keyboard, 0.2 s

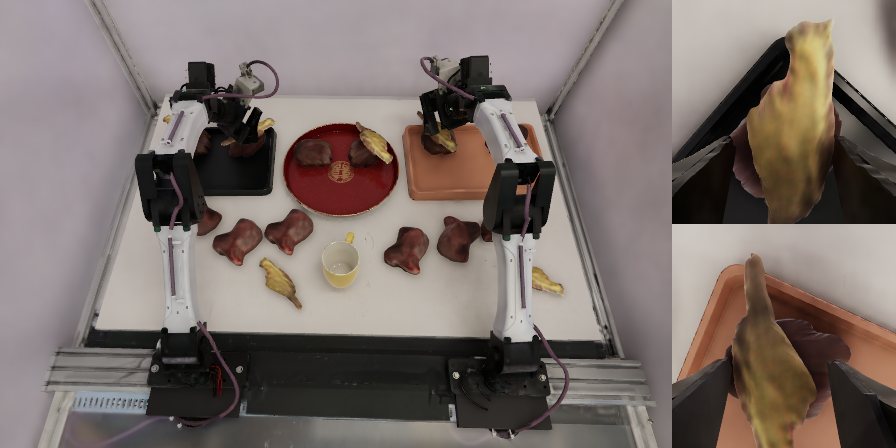R 256 843 779, -28 74 61, 91 -1 42, 68. L -239 871 788, 50 71 49, 68 3 -73, 66. Camera 939, -1 87 50, 100 1 0

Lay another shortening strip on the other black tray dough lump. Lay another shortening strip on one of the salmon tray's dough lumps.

R> d1 r27 s1 i1 e2 x1 L> r22 s1
